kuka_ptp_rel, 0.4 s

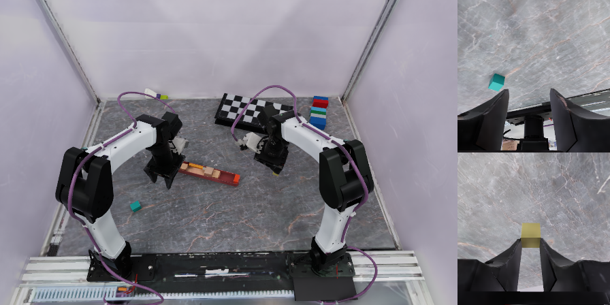R joints 22 104 79 -59 -3 -46, 311 -196 85, 6 9 -99, 92 -38 3, 23. L joints -24 102 77 -66 0 0, 258 195 95, -2 1 -100, -41 -91 0, 49. Camera -189 -17 906, 57 -1 -82, -2 -100 0

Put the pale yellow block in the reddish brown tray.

R: PTP_REL {A1 6.42, A2 4.67, A3 6.74, A4 -2.22, A5 0.10, A6 4.64}
R: GRIP(12.8)
L: PTP_REL {A1 6.33, A2 -2.92, A3 -4.34, A4 0.18, A5 0.34, A6 -6.68}
L: GRIP(49.7)
